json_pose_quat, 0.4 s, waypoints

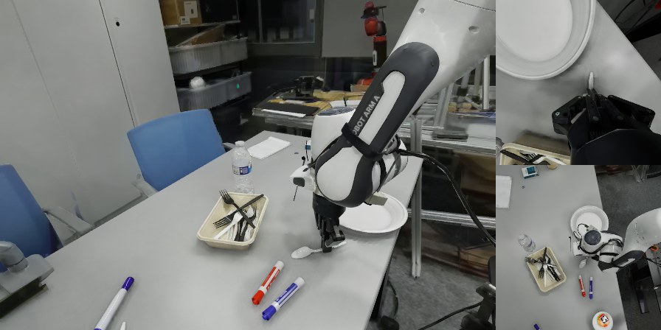R 521 -136 13, 0 -1 -100, -66 75 -1, 8. Camera 353 395 514, 53 -73 -44, -83 -56 -8
{"arm": {"position": [0.521, -0.136, 0.013], "rotation": [0.001, 0.353, -0.935, 0.003], "gripper": 0.008}}

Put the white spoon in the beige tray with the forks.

{"arm": {"position": [0.518, -0.136, 0.013], "gripper": 0.000}}
